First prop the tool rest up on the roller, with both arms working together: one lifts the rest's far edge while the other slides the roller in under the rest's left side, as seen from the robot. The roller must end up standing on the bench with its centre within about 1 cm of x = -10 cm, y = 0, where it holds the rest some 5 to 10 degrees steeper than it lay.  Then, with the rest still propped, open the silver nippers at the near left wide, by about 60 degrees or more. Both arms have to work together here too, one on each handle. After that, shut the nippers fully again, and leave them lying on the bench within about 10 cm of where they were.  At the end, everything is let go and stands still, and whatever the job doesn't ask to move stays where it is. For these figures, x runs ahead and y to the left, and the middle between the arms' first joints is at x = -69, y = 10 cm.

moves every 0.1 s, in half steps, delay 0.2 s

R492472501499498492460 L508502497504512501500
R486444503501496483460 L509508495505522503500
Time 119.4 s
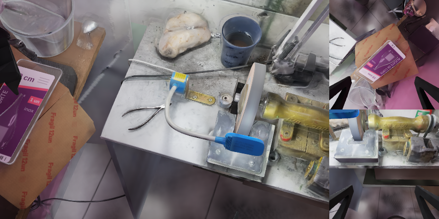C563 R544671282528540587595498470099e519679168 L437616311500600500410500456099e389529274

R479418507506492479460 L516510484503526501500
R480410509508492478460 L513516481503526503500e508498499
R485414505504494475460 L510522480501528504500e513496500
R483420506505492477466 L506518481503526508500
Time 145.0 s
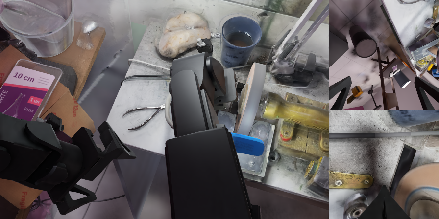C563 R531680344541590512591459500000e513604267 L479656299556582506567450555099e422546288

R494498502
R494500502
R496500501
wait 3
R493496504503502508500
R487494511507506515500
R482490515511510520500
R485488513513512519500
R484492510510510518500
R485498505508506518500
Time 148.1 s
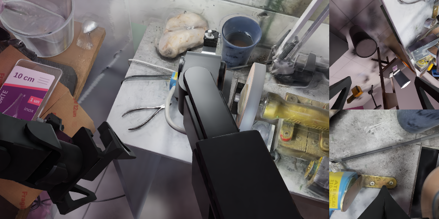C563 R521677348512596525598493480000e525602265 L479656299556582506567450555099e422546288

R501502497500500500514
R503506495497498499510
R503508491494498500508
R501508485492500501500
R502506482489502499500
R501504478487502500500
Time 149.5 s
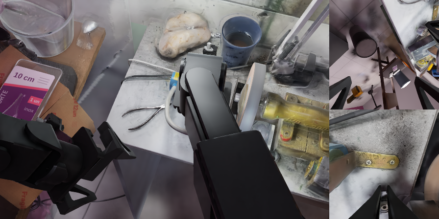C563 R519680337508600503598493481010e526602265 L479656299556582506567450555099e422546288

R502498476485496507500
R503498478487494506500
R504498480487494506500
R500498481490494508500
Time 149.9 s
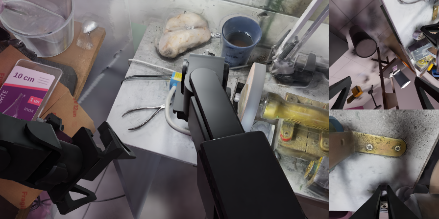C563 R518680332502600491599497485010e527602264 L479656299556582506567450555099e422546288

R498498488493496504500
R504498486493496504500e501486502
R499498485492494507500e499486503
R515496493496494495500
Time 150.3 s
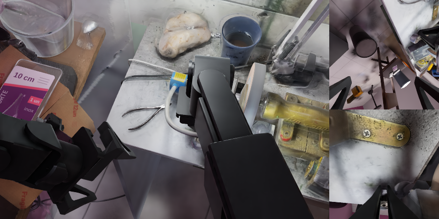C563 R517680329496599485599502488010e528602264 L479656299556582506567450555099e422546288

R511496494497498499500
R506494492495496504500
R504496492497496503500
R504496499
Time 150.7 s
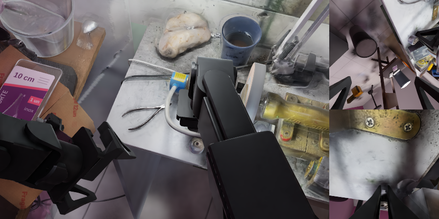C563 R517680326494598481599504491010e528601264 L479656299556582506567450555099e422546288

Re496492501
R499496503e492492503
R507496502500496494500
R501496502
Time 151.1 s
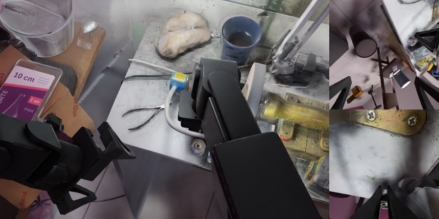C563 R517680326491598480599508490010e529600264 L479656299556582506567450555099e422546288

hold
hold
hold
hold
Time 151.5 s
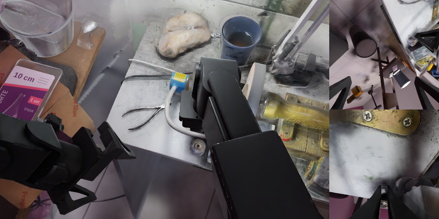C563 R517680326492598480599506491010e529600264 L479656299556582506567450555099e422546288

hold
hold
hold
R502494512507504496490 L515518506
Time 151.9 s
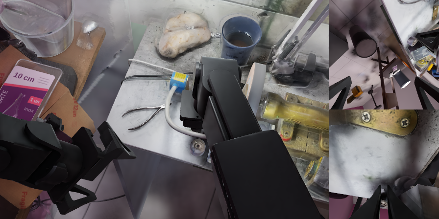C563 R518680326493598480599505491010e529600264 L479656299556582506567450555099e422546288

R506486523511506490490 L527536510
R505480528513504487500 L537552515
R500480532515504489500 L541550516
R499484530516502486500 L545544521e560542503
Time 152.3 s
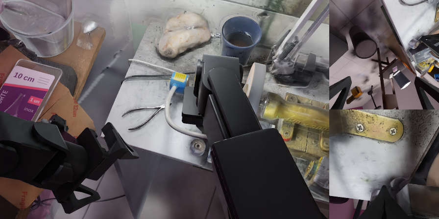C563 R520678329497599485599502488000e529599264 L481661300556583506567451555099e425550289

R505486528515502482500 L544544523e561540499
R505484528513498481500e475482508 L539548521
R503484528515496480500 L534552520
R510484528514498478500 L533546523
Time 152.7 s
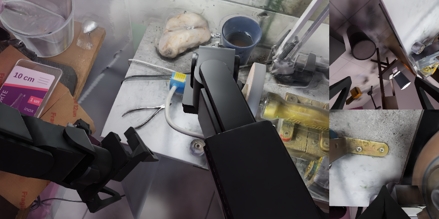C563 R522675335507600496598492484000e527596265 L489669302557582505567450555099e434558290

R516486522512498479500 L537538521
R504494513508498487500 L527520516
R506496504503498489500 L524514515
R513496502501498485500 L523512513
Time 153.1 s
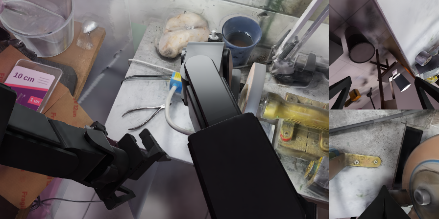C563 R525672339521598504597480484000e523594266 L494678305557582506567450555099e440566291

R507498502500498487500 L523512511
R504500499499498490500 L522510508
R506498498499498490500 L520508508
R511500496499498490500 L522506509
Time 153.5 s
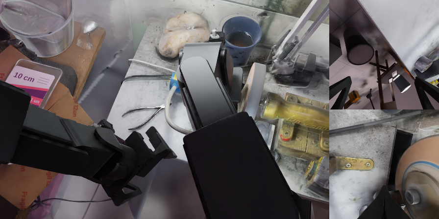C563 R528671340529596505595472484000e522594266 L497680307556582506567450555099e443569291

R511498496499500490500 L521506506
R509500495498500488500 L521506506
R508500497498498488500 L522506508
R499502498497496492500e502510499 L518504504
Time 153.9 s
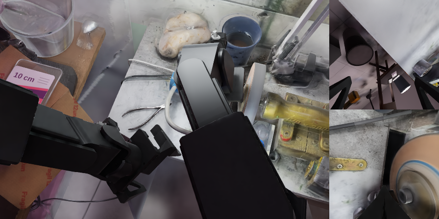C563 R531671339535593504593466484000e521594266 L499681309556582506567450555099e444571291

R496502499e506510498 L514502504
R488510496500502506500 L509500501
R496516493 L508500499
R494516494 L508500497
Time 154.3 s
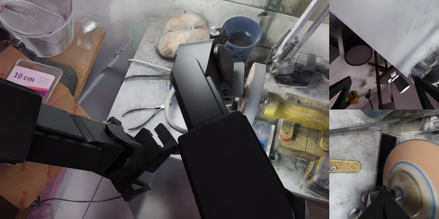C563 R533668340542591505590459485000e521594267 L501682310557582506566450556099e444573291

R494516494 L508500497
R494514494 L508500497
R494510496 L504502499
R497504499
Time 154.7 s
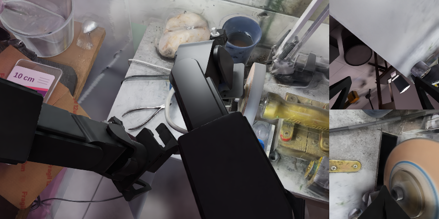C563 R532669339541591505590460485000e521594267 L501682310557582506566450555099e444573291

hold
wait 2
R497504491495500504500
R494506481491502505500
R492506484493502504500
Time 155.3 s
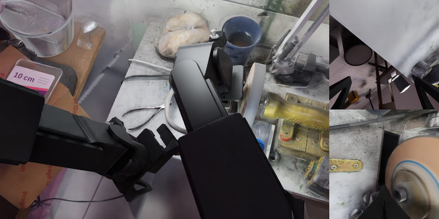C563 R532670339541591504591460485000e521595266 L502682310557582506567450555099e444573291

R497502486494502502500
R496502482491502503500
R495500479489502504500
R495500479489502504500
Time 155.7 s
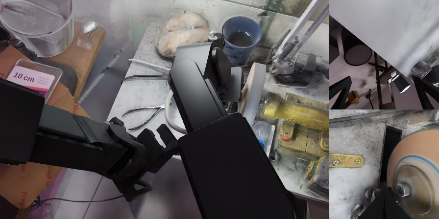C563 R531670337539592501591461485000e521594266 L502682310557582506567450555099e444573291

R495500479489502504500
R495500479489504504500
R493500479489504504500
R494500481489502504500
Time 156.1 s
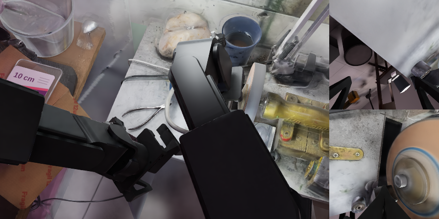C563 R530668335537593495591462485000e522593266 L502682310557582506567450555099e444573291

R494500481489502504500
R494500483491502505500
R493500485493500504500
R496502487492500503500
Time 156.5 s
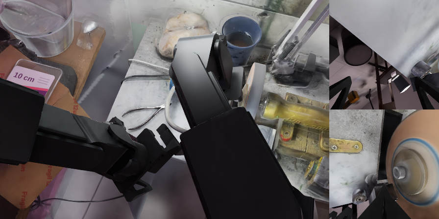C563 R529666333535593489592463485000e522591266 L502682310557582506567450555099e444573291

R497506491
R497508492
R497506492
R499508492
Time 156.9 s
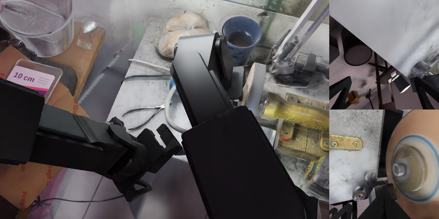C563 R529665332534593488592464486000e522591266 L502682310557582506567450555099e444573291

R499508492
R499506492
R499506492
R497506492
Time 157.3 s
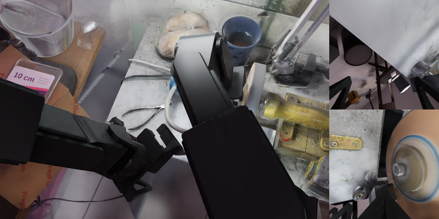C563 R529665332534593487592464485000e522591266 L502682310557582506567450555099e444573291

R496506493
R496506493
R497506492
R497506492
R497506492 L509504501
R497508492 L518508504
R496506493 L523506505
R496506493 L522500509
R497506492 L519496513
R497508492 L520496515
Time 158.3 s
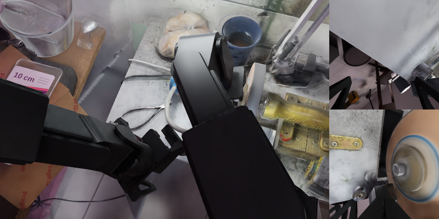C563 R529665332534593487592464485000e522591266 L504684310556583506567451555099e444576291

R497506492 L518498511
R497506492 L518498511
R499506492 L518498511
R497506492 L519498513
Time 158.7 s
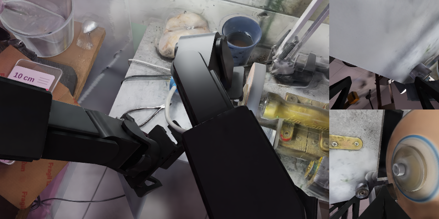C563 R529665332534593487592464485000e522591266 L507684312556582506567450555099e444577292

R496506493 L513498508
R496506493 L513498508
R497506492 L511498509
R497506492 L513498506
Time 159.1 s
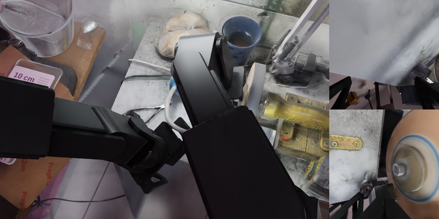C563 R529665332534593487592464485000e522591266 L510684314556582506567450555099e444580292

R497506492 L513498506
R497506492 L513498508
R497506492 L513498508
R496506493 L508498506
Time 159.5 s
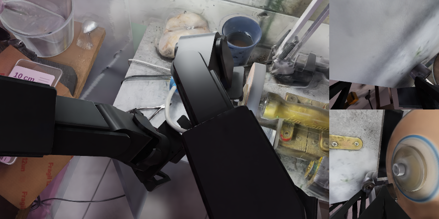C563 R529665332534593487592464485000e522591266 L511684315556582506567450555099e444581292

R496506493 L504498501
R497506492 L502498499
R497506492
R497506492
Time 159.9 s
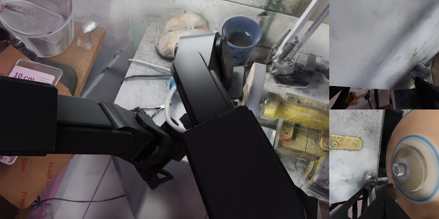C563 R529665332534593487592464485000e522591266 L512684316557582506567450555099e444582292

R497506492
R497506492
R496506493
R496506493
R497506492
R497506492
R497506492
R496506493
R497510497500500500500
R499514498502498499500
R500516500 L486498490
R499516503502496499500 L472498480
R501518504503496497500 L456502464e497470497
R503516503503498497500 L451500466e504462494
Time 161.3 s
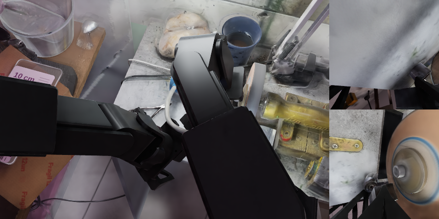C563 R529666333534593489592464485000e522591266 L512684315557582507567449555099e444581292

R503516503503498497500 L439488470499498509500
R504514505503498497500 L444478458492490509500
R505508509505498496500 L433466459487478511500e470436499
R504500513507496496500 L430450475485468513500e461428498
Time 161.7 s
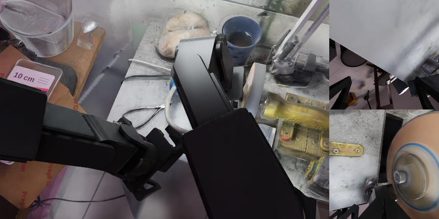C563 R530667334535593493592464485000e522592266 L505683309556583508565451557099e442576292

R503498509505496496500 L453462486493484511500
R495478510510492499500 L454462484490480508500
R489462512520484502500 L445460481487470513500
R484450508521478506500 L440444472485468511500
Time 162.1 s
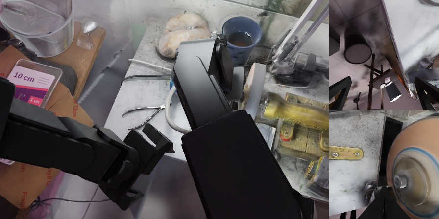C563 R529668336537593498592464485000e524591266 L495676306547587512555460574099e435564292

R487440506523478505500 L446438482487468511500e427450501
R480438503524474502500 L453452486487468511500e432468504
R473442496523470501500 L465460491484464508500
R476444491525470498500 L475466500488466508500
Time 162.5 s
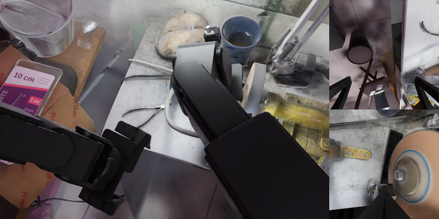C563 R527662336533594513594468492000e533586263 L485667304537592514540471587099e428558292

R482444489524470496500 L482462508492466507500
R484454491518476496500 L484472510493474504500
R490464495511484496500 L487482506494484502500e470498504
R494470500511488496500 L489488504496486501500e472504505
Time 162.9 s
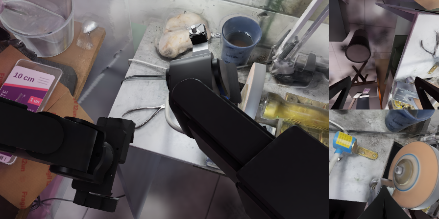C563 R523654334529590532595468504000e543580258 L481662304528595513519481596099e422554292

R498472501511490496500 L491490505496484499500
R502470499511490496500 L487496500493486504500
R503468501511490496500 L490496501495488504500
R503474503508494497500 L493496504498492501500
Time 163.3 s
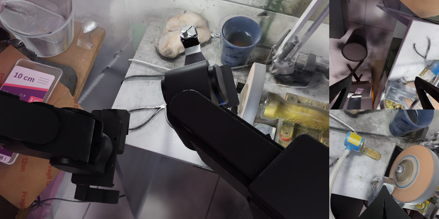C563 R521651333527588539594466510000e546578256 L481659305525596514510483598099e419554292

R506480504 L495498504
R506484506 L494498502
R506484506 L492498503
R506484506 L492498503
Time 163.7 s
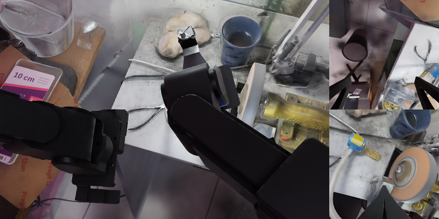C563 R520650333526587542593466512000e548577255 L480659305524596513507485599099e419554292

R506484506 L492500503
R506486506 L494500502
R505492503 L496500501
hold
hold
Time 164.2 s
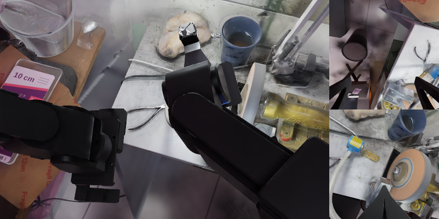C563 R521648333527586543593465512000e548576255 L480659305524596513506485599099e418554292

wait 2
R501484485502488493540 L496494508495486504460
R500470468504476486540 L494486515492470507460
R499464454504470482531 L498476526494464506460
R496470451502470482511 L503470533496464506460
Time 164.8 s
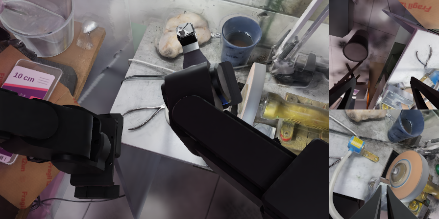C563 R521645332527584546591462516018e549574254 L478659304520597511499489599075e418554292

R487486443501468483500 L503468535496464506471
R489488442502470482500 L503466535496464506487
R489498436501470483500 L505466534497464505500e496496499
R488502434501470483500e535498471 L506466532497464505500e497496499
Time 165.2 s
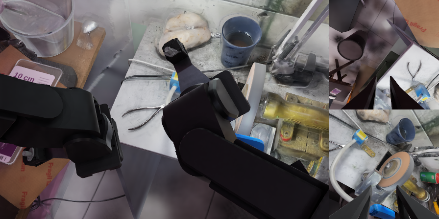C563 R521638324527578556580449531039e555566248 L476656308511599507472496596019e418553292

R488512428501470483500e539510470 L507470527492464503500
R487520422498472488500 L500476532494464506500
R483524425497472486500 L502476531496466506500
R487522435497474486500e529518480 L506478525497472503500
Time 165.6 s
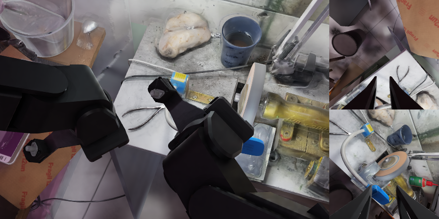C563 R520636313525572565565438543039e561564242 L475651312504600503448500585019e417552292

R492510450499480490500e533526478 L511480520499480503500
R496510470497494499500 L513486513501490502500
R490520472497492497500 L514486510501492502500
R490514476499490496500e518530492 L511486509499490503500
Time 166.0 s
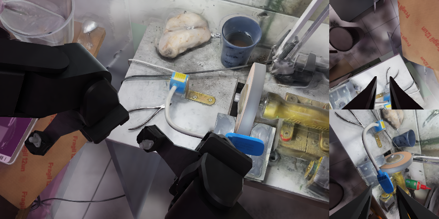C563 R519637303522569569552432552039e566566237 L473648315500600499432501574019e417552291

R493514473496490495500e525536485 L513486513501490502500e504504501
R498518475496496501500 L512486511502492499500e503504501
R494510481499494498500 L513490508501494497500
R492508482499492496500 L504496507499492503500
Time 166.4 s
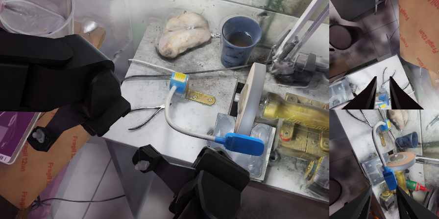C563 R519639298520568570546430555039e570570235 L474645317499600498427501568019e418552291

R496510480499494496500e517528488 L506496511499490503500
R501510483499496496500e520534485 L506496511501492502500
R497516486 L508498506
R496508493 L511500501
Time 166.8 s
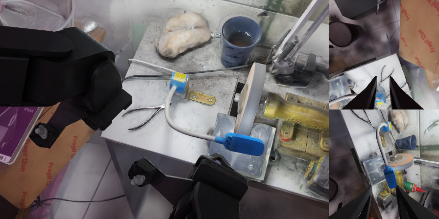C563 R518638296519566572541428556039e571571234 L473645318498600496423501564019e418552291

R496502499 L510500499
R497504499 L510500499
R497506499 L508500499
R497506499 L504500501
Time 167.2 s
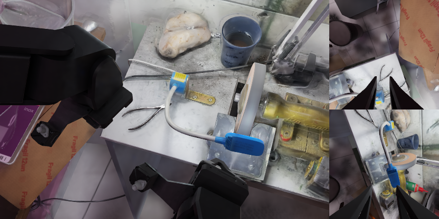C563 R518639295518567572541428556039e573574233 L474644318498600497423500563019e418552291

R497506499
R497504499
hold
hold
